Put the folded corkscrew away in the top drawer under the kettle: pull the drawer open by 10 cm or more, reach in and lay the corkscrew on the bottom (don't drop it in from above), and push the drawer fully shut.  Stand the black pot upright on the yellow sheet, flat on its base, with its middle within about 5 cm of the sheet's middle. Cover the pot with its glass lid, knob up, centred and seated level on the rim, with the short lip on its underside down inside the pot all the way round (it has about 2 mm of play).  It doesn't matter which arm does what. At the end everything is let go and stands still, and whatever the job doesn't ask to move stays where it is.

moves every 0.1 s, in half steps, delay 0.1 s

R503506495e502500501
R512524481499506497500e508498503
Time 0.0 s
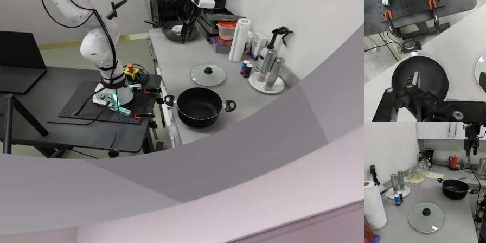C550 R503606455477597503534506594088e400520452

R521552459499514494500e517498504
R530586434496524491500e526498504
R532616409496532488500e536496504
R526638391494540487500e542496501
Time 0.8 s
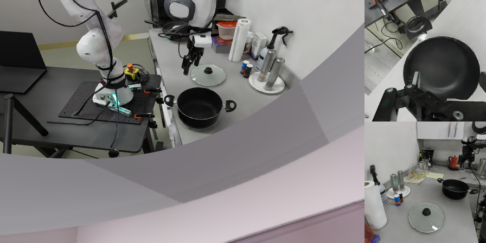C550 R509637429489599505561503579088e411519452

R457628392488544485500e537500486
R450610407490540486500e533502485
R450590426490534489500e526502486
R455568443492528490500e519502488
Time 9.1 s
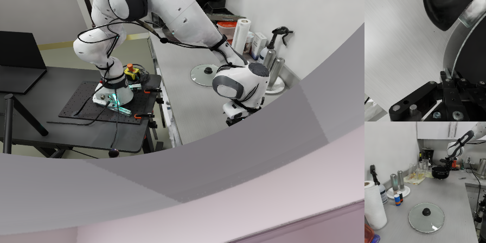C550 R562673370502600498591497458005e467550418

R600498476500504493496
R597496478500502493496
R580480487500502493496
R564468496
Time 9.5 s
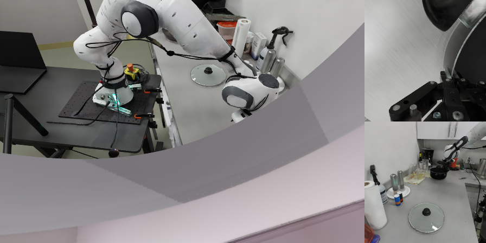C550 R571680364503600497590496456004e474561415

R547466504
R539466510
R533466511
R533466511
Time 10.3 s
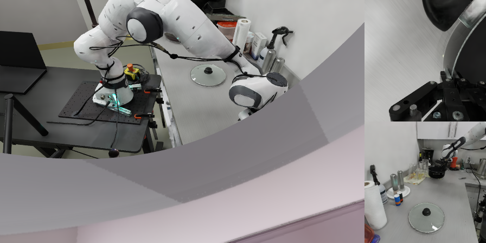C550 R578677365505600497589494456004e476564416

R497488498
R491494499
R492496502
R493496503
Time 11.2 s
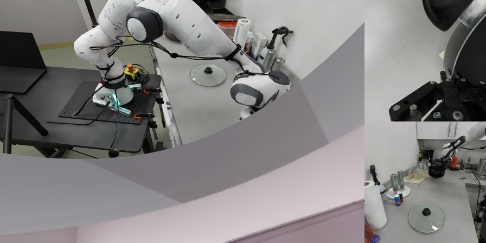C550 R578676364505600497589494455004e476564416

R495500504
hold
hold
hold
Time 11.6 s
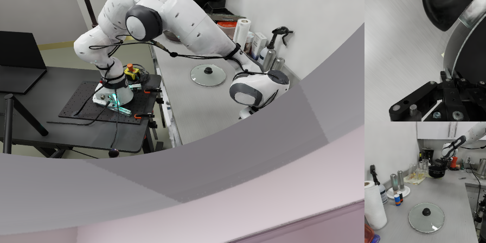C550 R577676365505600497589495455004e476563416

R504500498
R504502498
R510508495
R517516492
R524522489
R527530487
R529534485
R529538485
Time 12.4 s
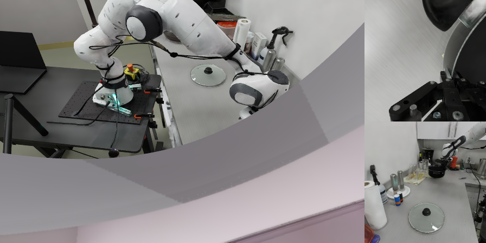C550 R577677365504600497589495455004e476564416

R527532487
R525524487
R525518487
R525514487
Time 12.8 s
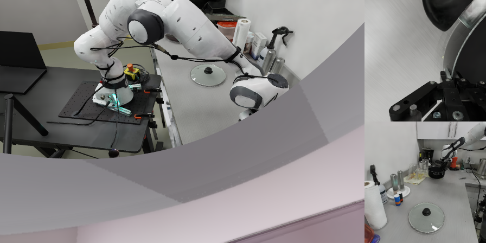C550 R577679365504600498589495455004e477566415

R525512487
R524514489
R521512490
R518508490
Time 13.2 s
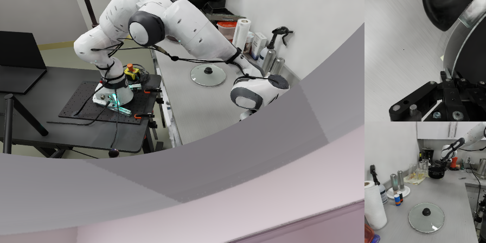C550 R579680364505600497589495455004e477567415

R511508493
R508508495
R504506498
R500506500
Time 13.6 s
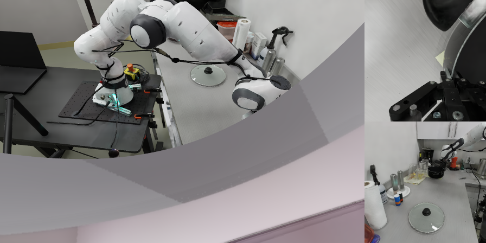C550 R581680363506600497589494455005e478569415

R497506501
R496506502
R496506502
R496506502502500501532
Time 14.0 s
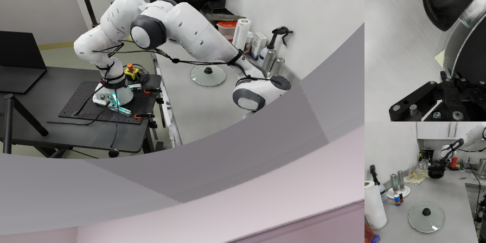C550 R581680363506600497589494455005e478569415

R496506502502500501532
R496506502501500503531
R492506502501500503522
R491502504501500503513
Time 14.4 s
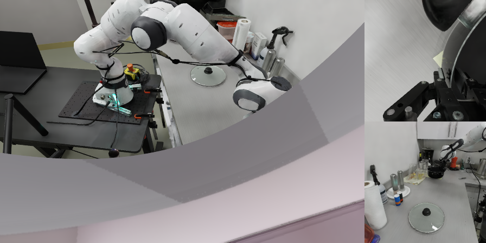C550 R581681363506600497589494455032e479570415

R491498504
R492496502
R492496502
R492496502
R492496502
R492496502
R492496502
R492496502
R493496503
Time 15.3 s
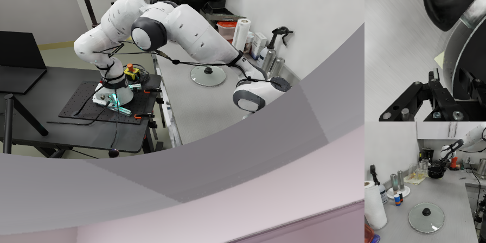C550 R581681363505600498589494455037e479570414

R494496501
R494496501
R494496501
R496498502
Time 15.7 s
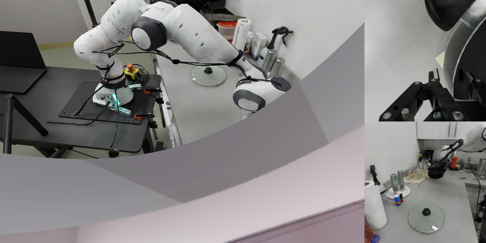C550 R581681363505600498589494455037e479570415

hold
hold
hold
hold
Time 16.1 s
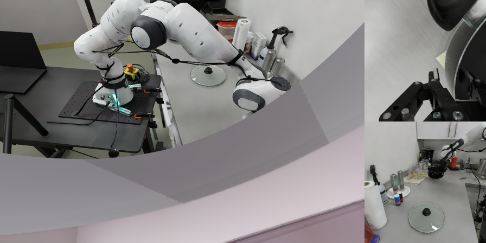C550 R580681364505600498589495455037e478569415

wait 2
R501476498
R501452498
R500426500
R497410505
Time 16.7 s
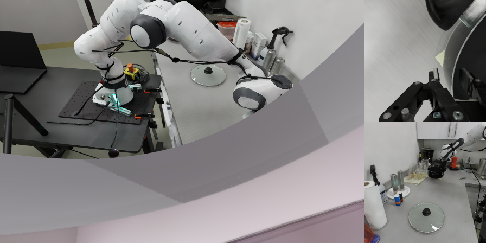C550 R581678363505600498589494455037e478568415

R492420521499496502500
R487440535497490501500
R478470569494482501500
R471490595490474501500
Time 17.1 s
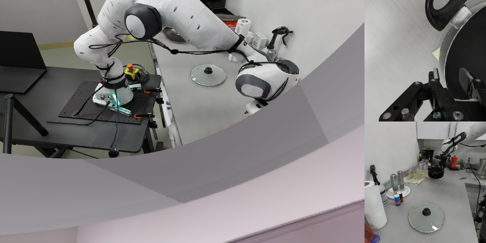C550 R580665367505600497591494458037e474559418

R463500633487462499508
R455502661483454496508
R446500679482448495510
R440494684482446495500
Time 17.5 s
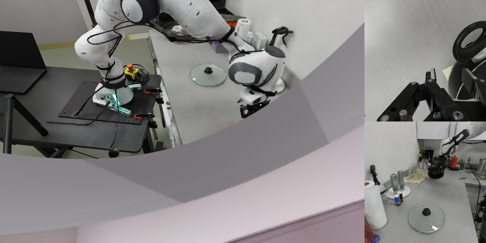C550 R577666385506600493597492475045e471551425

R436492682480446494507
R437490678481446493500
R440490677482448491508
R445490676484450492505
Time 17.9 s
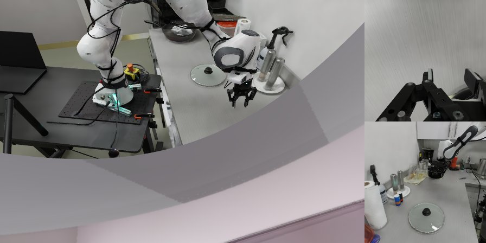C550 R568667418511598485599491509053e463539438

R450488676484452492508
R454488677484452492500
R459488677485452490507
R463488678485452490500
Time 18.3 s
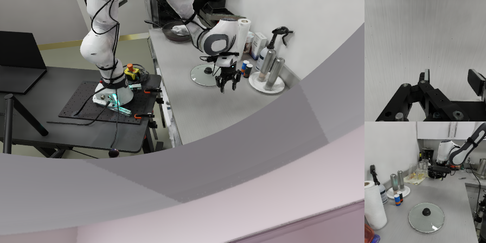C550 R559667446516597480592492537061e457533447

R466490677485452490508
R467490678485452490505
R471490680486452491508
R474490680486452491500
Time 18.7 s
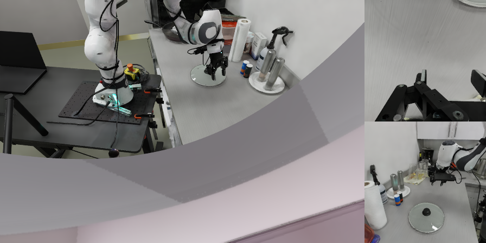C550 R551667474524595478578494562070e453531456

R475490678486452491507
R476490676484454492500
R481500661485458493507
R490508647485462493500
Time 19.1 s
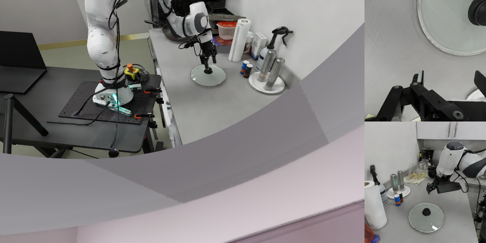C550 R543667501532592479558498581078e451531463

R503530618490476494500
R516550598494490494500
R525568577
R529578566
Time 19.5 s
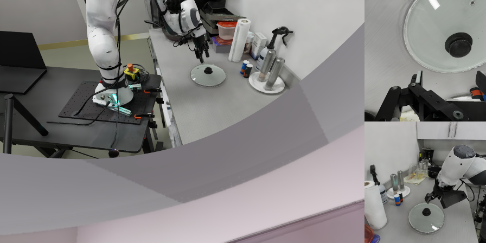C550 R538670515536591479548501588080e453533469

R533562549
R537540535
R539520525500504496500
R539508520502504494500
